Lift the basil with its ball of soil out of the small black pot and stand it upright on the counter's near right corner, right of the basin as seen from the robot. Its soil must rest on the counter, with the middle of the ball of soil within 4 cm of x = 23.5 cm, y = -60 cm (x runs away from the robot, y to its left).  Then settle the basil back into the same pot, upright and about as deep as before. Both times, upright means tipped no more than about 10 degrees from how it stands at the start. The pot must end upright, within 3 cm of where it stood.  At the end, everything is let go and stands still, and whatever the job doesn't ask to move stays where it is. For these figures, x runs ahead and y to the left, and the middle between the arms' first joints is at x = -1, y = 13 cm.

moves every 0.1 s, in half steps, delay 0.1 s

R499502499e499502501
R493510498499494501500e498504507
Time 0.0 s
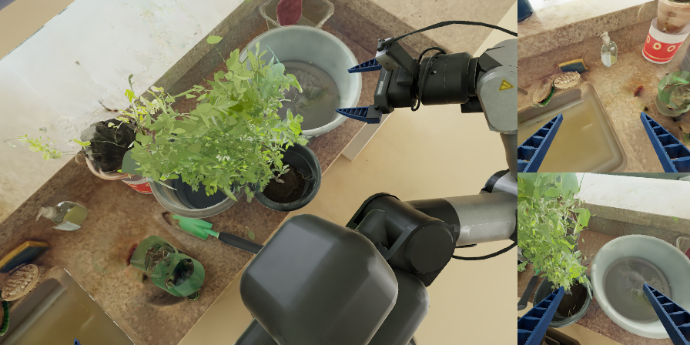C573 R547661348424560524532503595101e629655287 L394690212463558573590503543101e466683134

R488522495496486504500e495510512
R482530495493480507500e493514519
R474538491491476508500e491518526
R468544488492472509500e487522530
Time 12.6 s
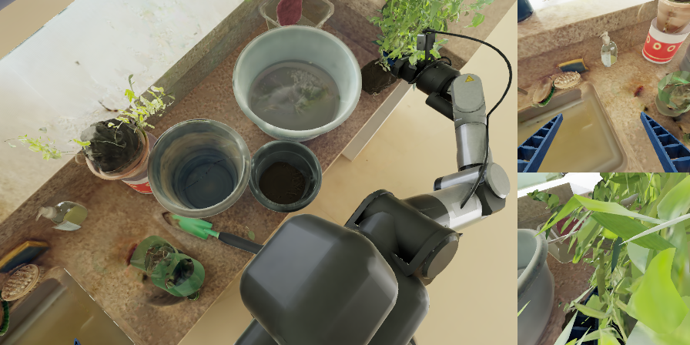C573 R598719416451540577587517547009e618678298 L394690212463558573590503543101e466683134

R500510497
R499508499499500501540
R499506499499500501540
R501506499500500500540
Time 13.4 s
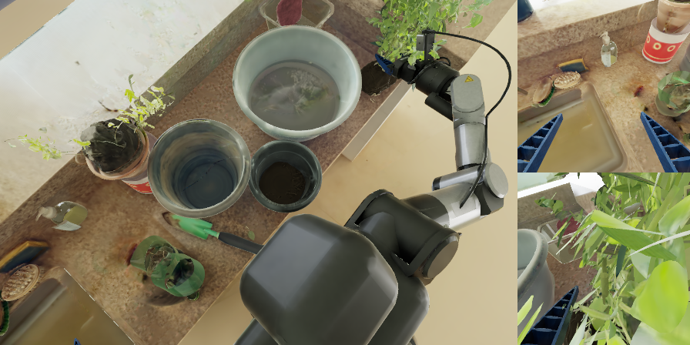C573 R597719416450540577587518547065e618679298 L394690212463558573590503543101e466683134

R501504499
hold
hold
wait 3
R500500500500500500460
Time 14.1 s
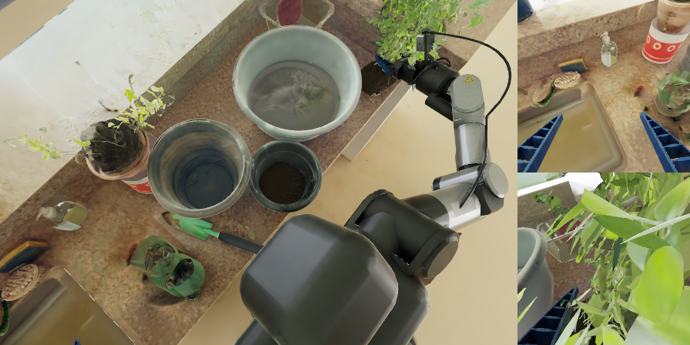C573 R598720416450540577587518547066e618679298 L394690212463558573590503543101e466683134

R500500500500500500460
R500500500500500500460
R500500500500500500467
R500500500500500500480
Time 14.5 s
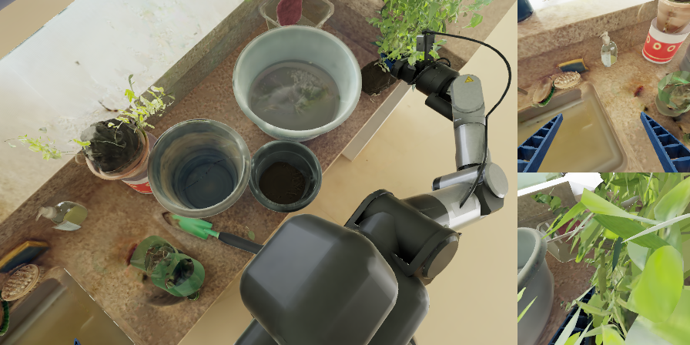C573 R598720416450540577587518546015e618679298 L394690212463558573590503543101e466683134

R499500499500500500493
R499500499500500500492
R497500500500500500492
hold
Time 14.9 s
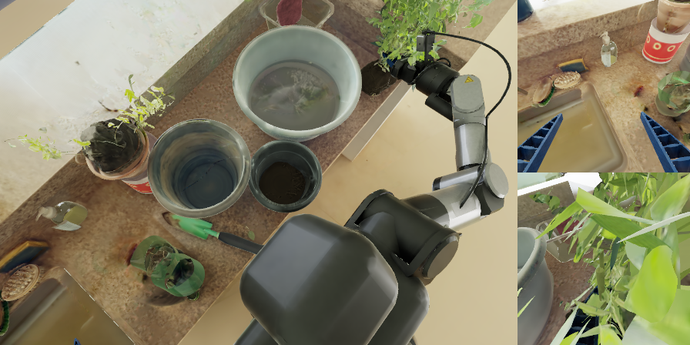C573 R598720416451540577587518546009e618678298 L394690212463558573590503543101e466683134

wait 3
R500466500501496501492e507488502
R500388497503488503492e522452504
R486296496507478502492e533410510
R453260483509468498492e530390516
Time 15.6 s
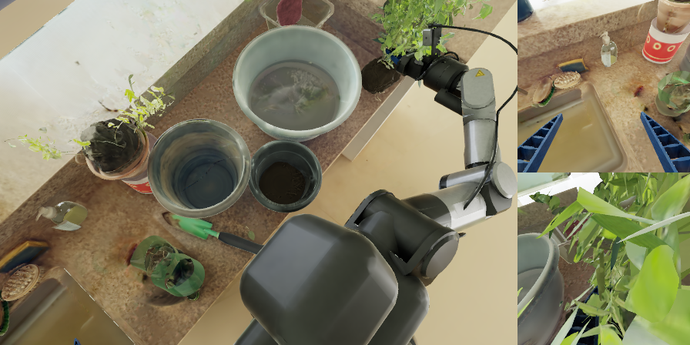C573 R596701413443540572582521554009e621670299 L394690212463558573590503543101e466683134

R431298465505466493492e519398515
R442374468500476492492e508430512
R475444487502490496492e501468507
R497482500
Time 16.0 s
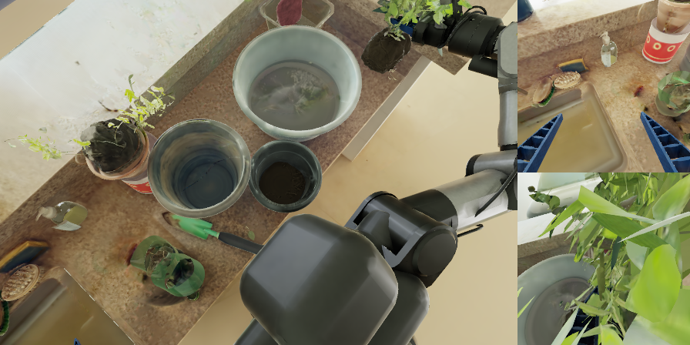C573 R586674408433542561572518567009e624656301 L394690212463558573590503543101e466683134

R501490504
R501490504
R501490504
R501490504
R501492504
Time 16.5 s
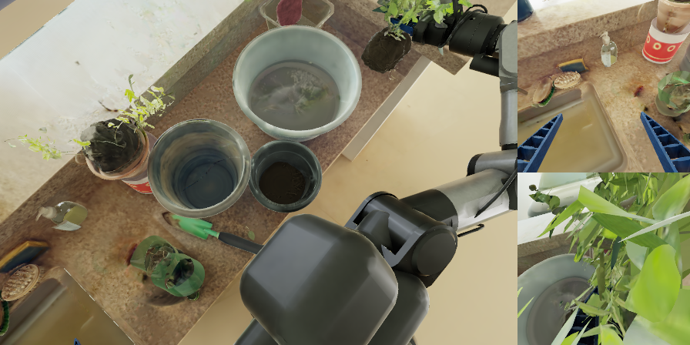C573 R586673407433542561572518567009e624655301 L394690212463558573590503543101e466683134

R500494503
R500496503
hold
hold
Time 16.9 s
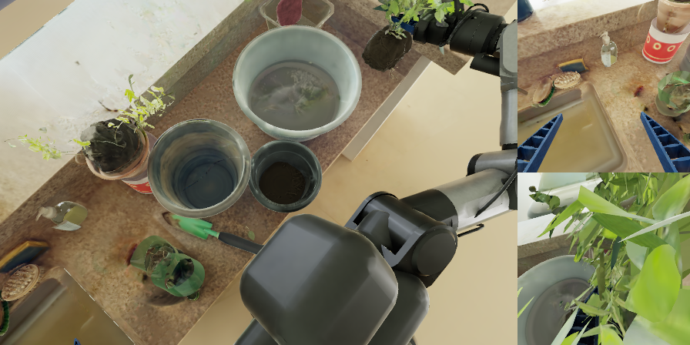C573 R586673408433541561572517567009e624655301 L394690212463558573590503543101e466683134

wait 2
R483500493500494500492e500500503
R439500477500482500492e497502505
R380502446499464501492e494508508
R334500410499448501492e492512512
